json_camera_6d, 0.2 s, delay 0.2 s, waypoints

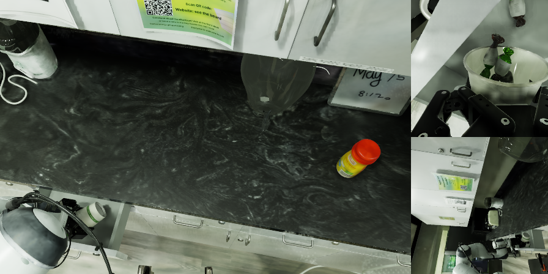R -415 294 1105, 40 30 87, -49 -73 48, 77. Camera 1026, 1 -44 -90
{"arm": {"position": [-0.415, 0.294, 1.105], "rotation": [-0.779, 0.611, 0.142, -0.487, -0.732, 0.476], "gripper": 0.077}}

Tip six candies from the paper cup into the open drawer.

{"arm": {"position": [-0.418, 0.291, 1.110], "rotation": [-0.784, 0.603, 0.147, -0.480, -0.740, 0.471], "gripper": 0.076}}
